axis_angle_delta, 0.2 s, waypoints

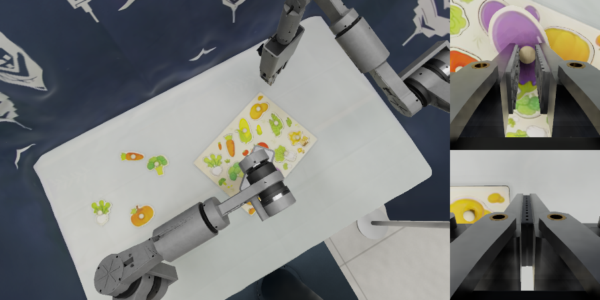R 584 -233 70, 0 1 -100, 32 -95 -1, 0. L 354 -64 75, -3 -15 -99, -65 75 -9, 12. Camera 312 63 838, 20 -11 -97, -49 -87 0

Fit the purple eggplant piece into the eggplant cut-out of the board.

right position: -0.1 0.2 0.0; rotation: -0.50 -0.15 -0.85 0.2
left position: 0.2 -2.6 -1.0; rotation: 0.52 -0.37 0.77 3.9; gripper: 0.8
